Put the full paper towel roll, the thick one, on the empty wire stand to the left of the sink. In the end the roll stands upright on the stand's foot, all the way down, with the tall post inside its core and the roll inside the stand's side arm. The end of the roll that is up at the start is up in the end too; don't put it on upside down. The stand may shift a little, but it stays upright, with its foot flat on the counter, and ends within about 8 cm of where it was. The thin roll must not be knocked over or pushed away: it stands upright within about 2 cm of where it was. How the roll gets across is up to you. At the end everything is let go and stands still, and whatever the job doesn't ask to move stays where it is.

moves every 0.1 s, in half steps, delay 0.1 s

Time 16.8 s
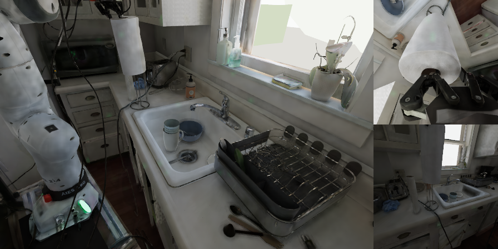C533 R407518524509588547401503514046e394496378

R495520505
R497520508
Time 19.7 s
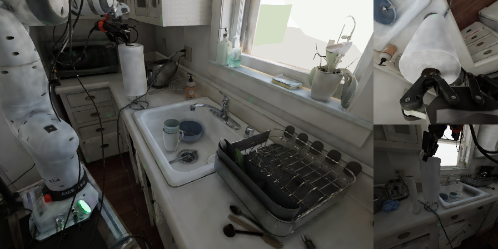C533 R409554529505591540401499515046e398497383

R503572505
R503552505
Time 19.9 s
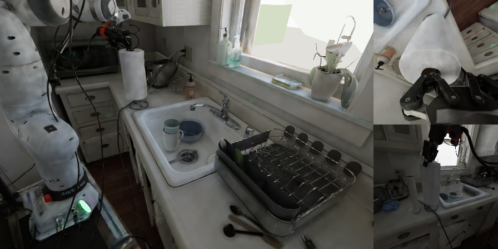C533 R409560529504591540401498515046e398497383

R504542503
R505536505
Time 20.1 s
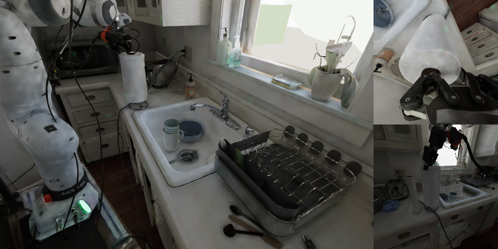C533 R408563529504591540401498515046e398497383

R505534505
R505532505
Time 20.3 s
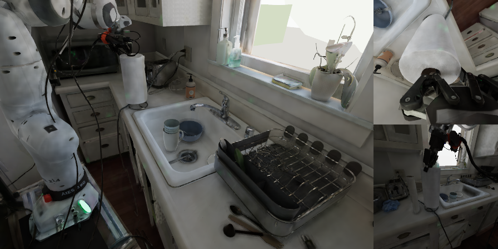C533 R409565529504591540401498515046e398498383

R505526505
R505524507
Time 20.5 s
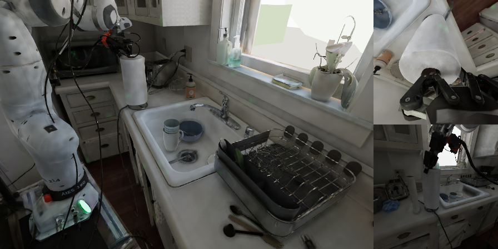C533 R409567529504591540401498515046e398498384

R505522507497498495490
R505522507497498495490
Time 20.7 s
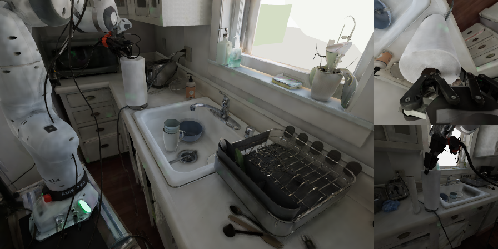C533 R409568529504591540401498515046e398498384

R505522507497498495490
R505520507499498496490
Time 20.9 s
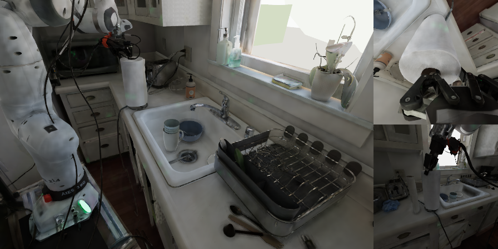C533 R409569529504592540401498515046e399498384

R505516507
R503512507499498494490
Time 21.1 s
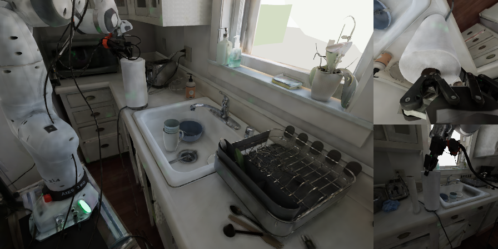C533 R409569529504592540401498515046e399498384

R503510507497498495490
R503508507497498495490
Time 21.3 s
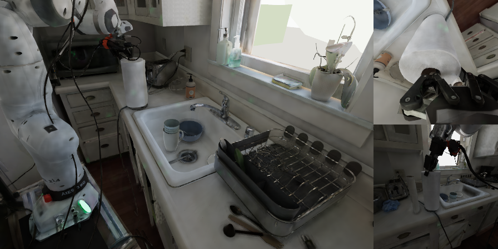C533 R409570529504591540401498515046e399498384

R501508506
R501504506
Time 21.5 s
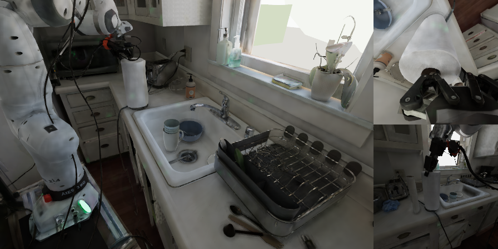C533 R409571529505592540401499515046e399498385

R499500506
R499498506
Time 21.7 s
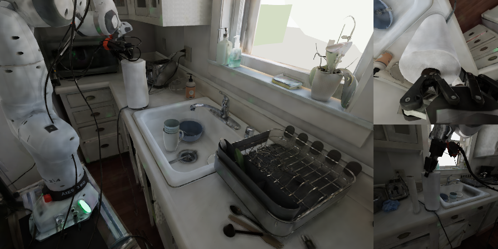C533 R409571529506592539401500514046e399498385

R499496504
R500496502
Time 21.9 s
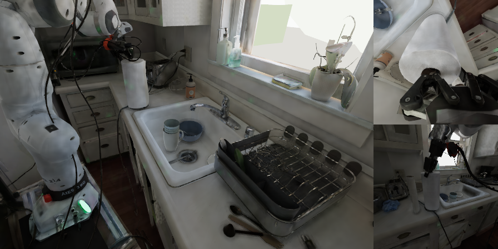C533 R409571530506592540401500514046e399498385

hold
hold
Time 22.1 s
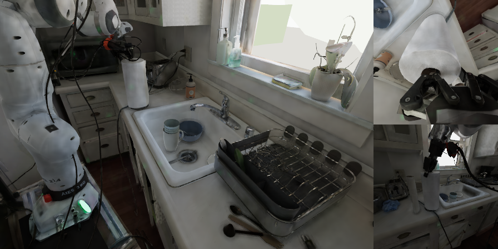C533 R409571530505592540401500514046e399498386

hold
hold
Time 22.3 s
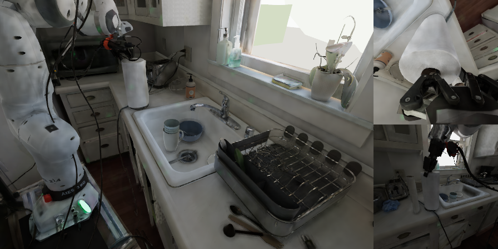C533 R409571530505592539401500514046e400498386

hold
hold
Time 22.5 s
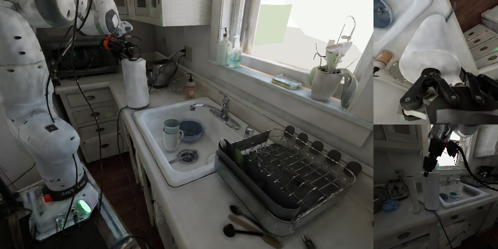C533 R409571530505592539401500514046e399498386

hold
hold
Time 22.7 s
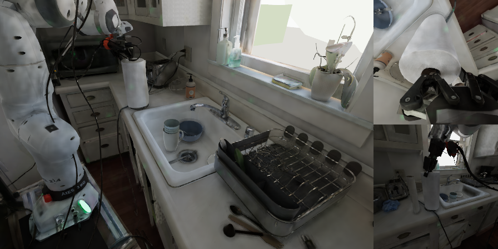C533 R409571530505592539401500514046e399498386

hold
R500498498500500500520
R500496498500500500520
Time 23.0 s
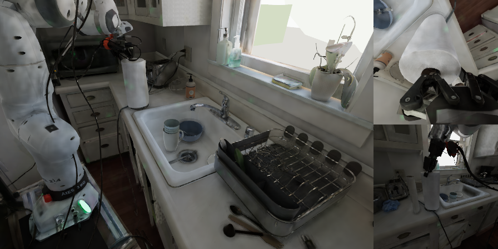C533 R409571530505592539401500514046e399498386

R498492498500500500520
R499488496500500500513
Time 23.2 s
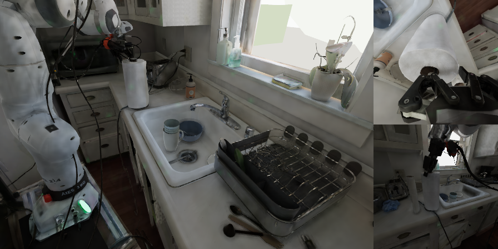C533 R409570530505592539401500514061e399498386

R498474488
R497458481
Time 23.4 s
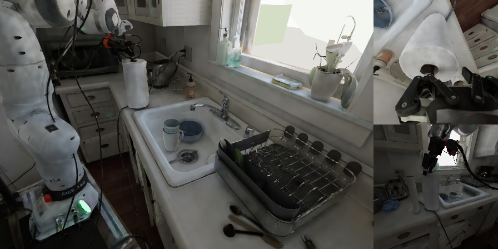C533 R409568530506592540401500514066e399498385

R496436475498500500519
R494420471498500500519
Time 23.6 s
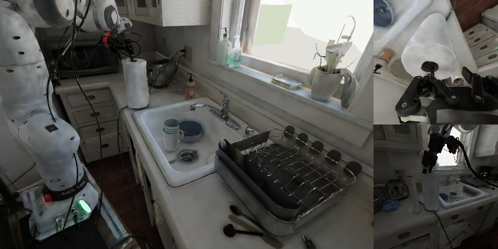C533 R410564530507592540401501515068e399498384

R491420464500500502516
R490428460499498504506
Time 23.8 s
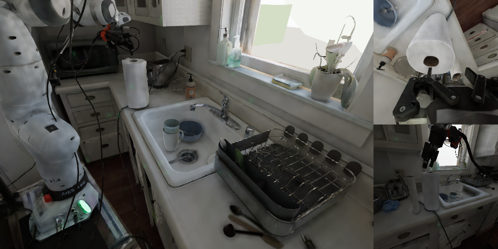C533 R409557528508591540401502515084e397497382

R491458466
R494484475497496506500
